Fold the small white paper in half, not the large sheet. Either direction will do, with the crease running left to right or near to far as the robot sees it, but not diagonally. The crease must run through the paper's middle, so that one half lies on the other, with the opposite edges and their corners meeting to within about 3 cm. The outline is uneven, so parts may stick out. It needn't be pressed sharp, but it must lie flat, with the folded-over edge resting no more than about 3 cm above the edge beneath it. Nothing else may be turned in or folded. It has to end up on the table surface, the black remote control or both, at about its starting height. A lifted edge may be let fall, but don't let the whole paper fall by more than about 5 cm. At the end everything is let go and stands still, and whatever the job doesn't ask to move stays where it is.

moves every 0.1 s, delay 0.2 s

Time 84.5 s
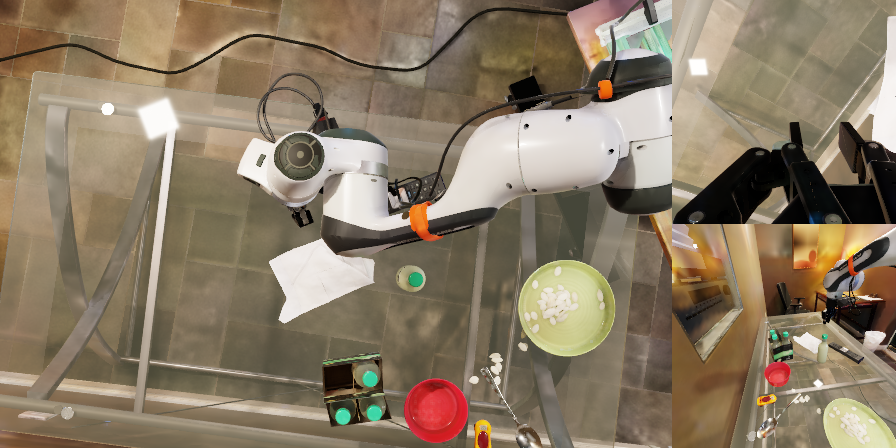C587 R477845289490599492537497407034e600749301

R513498497
R513499496
R511497499
R507495502
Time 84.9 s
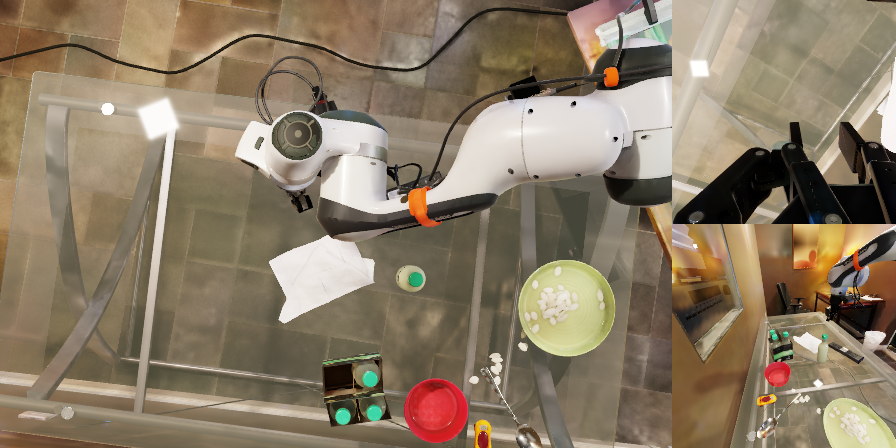C587 R478842293491599492538496408034e600747303

R504495503
R501497503
hold
R498502501
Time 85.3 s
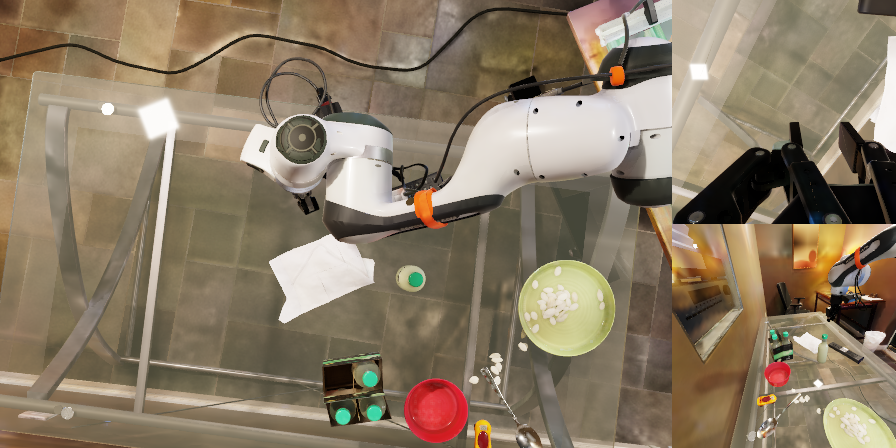C587 R480841293492599492539496408034e601745303

R497502500
R496502500
R496501500
R496501500
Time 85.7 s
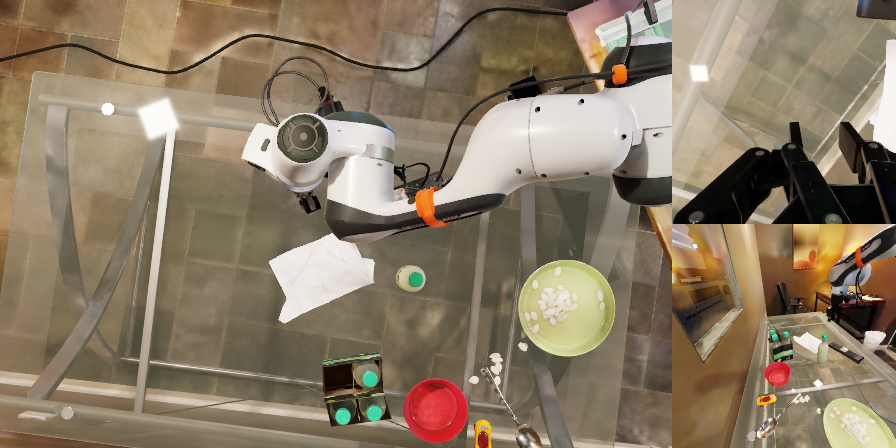C587 R481841293492599492539496408034e602744303

R496501501
R496501501
R497501501
R497501500
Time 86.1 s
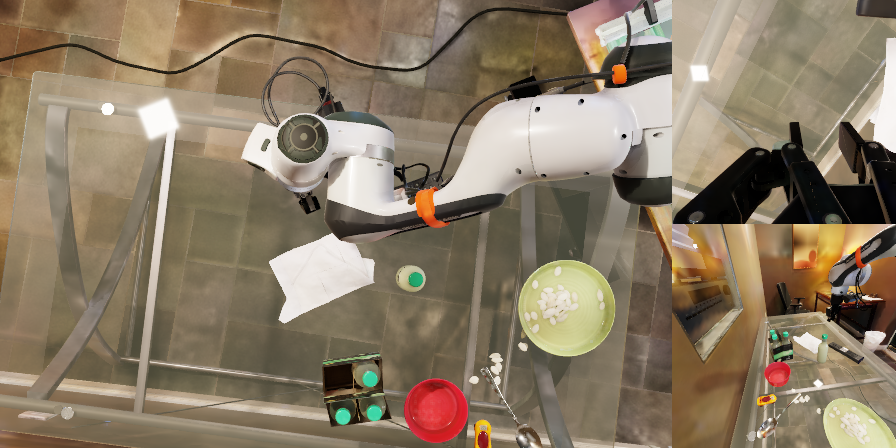C587 R481841293492599492538496408034e602744303

R497501499
R498501499
R498501500
R498501500
R498501500
R498501500
R498501500
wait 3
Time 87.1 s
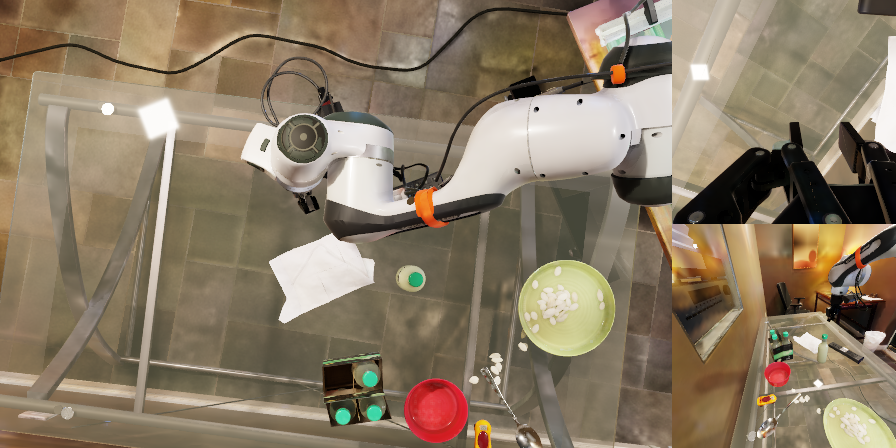C587 R480841293492599492538496408034e602744303

hold
hold
hold
hold
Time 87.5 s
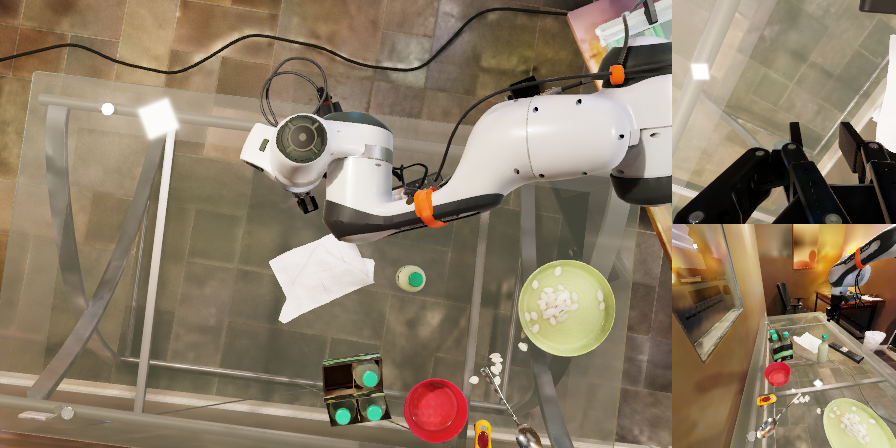C587 R480841293491599493538496408034e601745303

hold
hold
hold
hold
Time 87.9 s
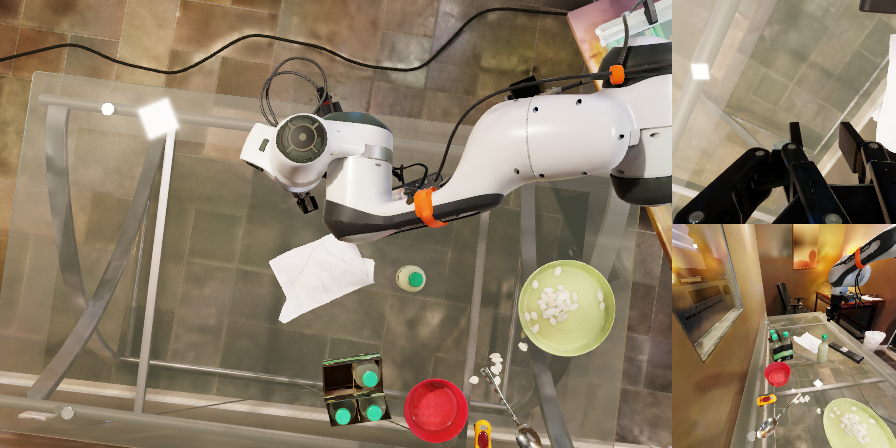C587 R480841293491599493538496408034e601745303

done
